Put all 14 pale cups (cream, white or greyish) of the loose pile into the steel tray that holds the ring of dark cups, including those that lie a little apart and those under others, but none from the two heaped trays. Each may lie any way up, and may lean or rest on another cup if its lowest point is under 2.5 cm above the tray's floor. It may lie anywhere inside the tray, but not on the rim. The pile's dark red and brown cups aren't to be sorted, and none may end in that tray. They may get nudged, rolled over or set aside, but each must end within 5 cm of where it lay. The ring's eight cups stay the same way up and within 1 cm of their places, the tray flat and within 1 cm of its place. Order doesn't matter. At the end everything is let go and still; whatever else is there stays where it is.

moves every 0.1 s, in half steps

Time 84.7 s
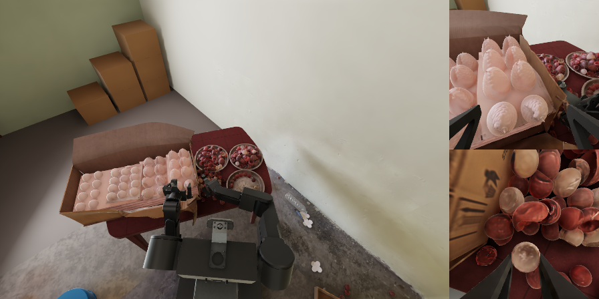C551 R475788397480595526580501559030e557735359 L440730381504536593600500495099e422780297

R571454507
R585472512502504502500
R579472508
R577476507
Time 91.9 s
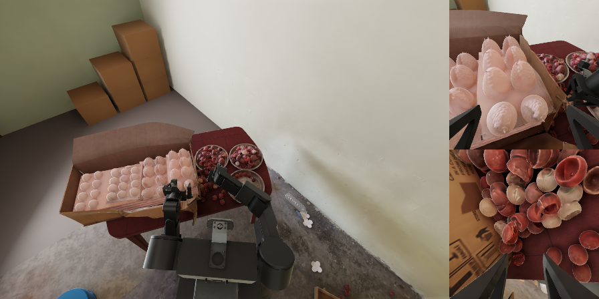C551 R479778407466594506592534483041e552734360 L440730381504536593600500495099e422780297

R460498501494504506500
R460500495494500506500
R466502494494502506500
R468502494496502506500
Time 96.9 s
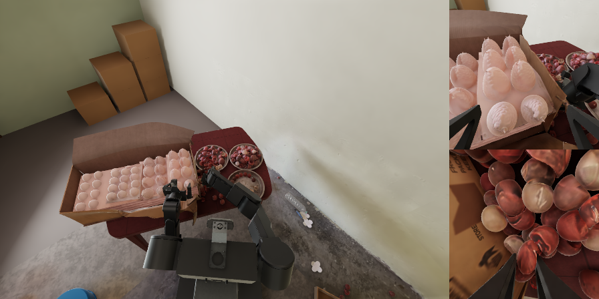C551 R467789407463593503590537477020e539736359 L440730381504536593600500495099e422780297

R502500500502500500492
R500498502502500500492
R502498502500500500494
R504500502500500500495
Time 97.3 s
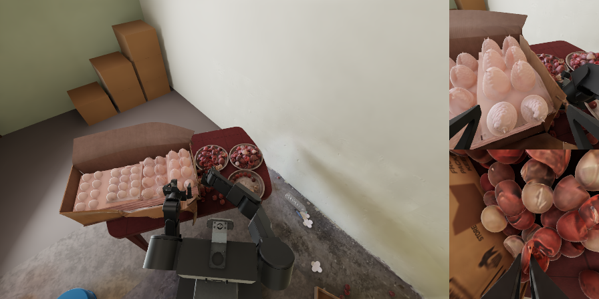C551 R467789408463593504590537477009e539736359 L440730381504536593600500495099e422780297

R502500502502500500495
R504500502500500500495
R502500500500500500495
R500500502500500500495
R500500500500500500495
R503486508500500500506
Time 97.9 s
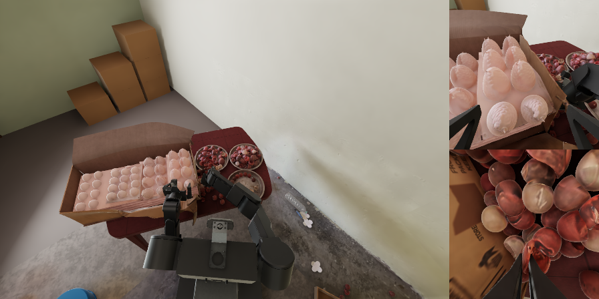C551 R466789407463593503590537477007e540736359 L440730381504536593600500495099e422780297

R503472512
R515464489
R530458468
R526464468506498502500
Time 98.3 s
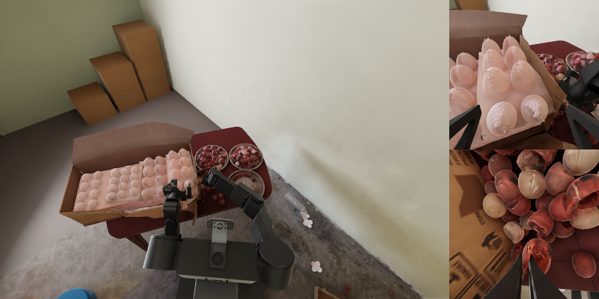C551 R470784404463593504590537475007e544736359 L440730381504536593600500495099e422780297

R524498466
R515520459
R519526461
R524518476
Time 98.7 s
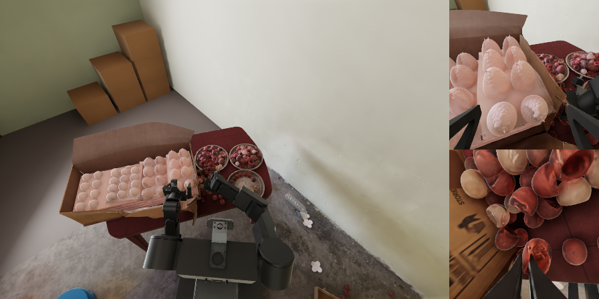C551 R472787396462592502589538476007e549741356 L440730381504536593600500495099e422780297

R519508489
R512510497
R508516499
R508520499
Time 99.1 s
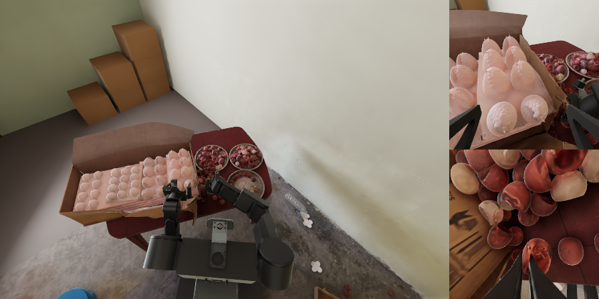C551 R473788394461592503589538477007e551743355 L440730381504536593600500495099e422780297

R510520503
R510520505
R510522505
R512520505
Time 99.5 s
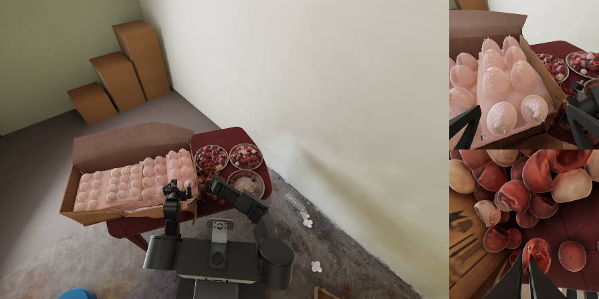C551 R473791394461592503589539478007e551744354 L440730381504536593600500495099e422780297

R510512503
R510506505
R511506507
R509504507
R511506507
R508504505
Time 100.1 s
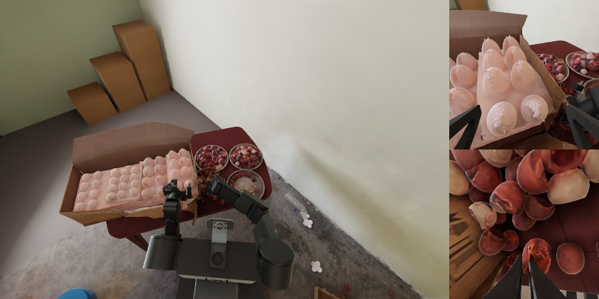C551 R473791394462592503590538477007e551745354 L440730381504536593600500495099e422780297

R506502504
R506502504
R504502504
R504502502
hold
